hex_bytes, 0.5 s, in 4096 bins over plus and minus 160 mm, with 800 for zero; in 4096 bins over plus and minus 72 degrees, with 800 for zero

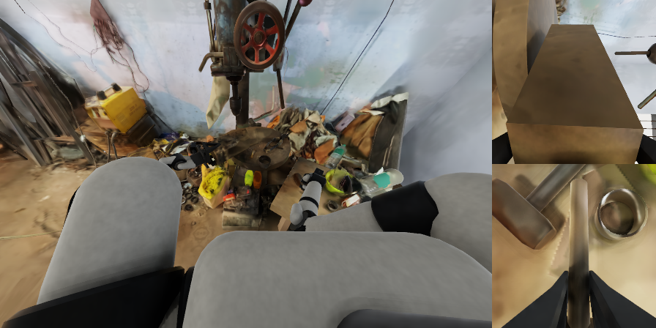R 370 692 463, 27 86 43, 81 4 -59, 19. L -131 431 512, 80 1 61, 0 -100 2, 60. Base. Camera 756, 0 72 69, 100 0 0

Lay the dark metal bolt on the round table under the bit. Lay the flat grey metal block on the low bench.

8207FA7F9803806802FFF82F8318027F980A805CAD800800800
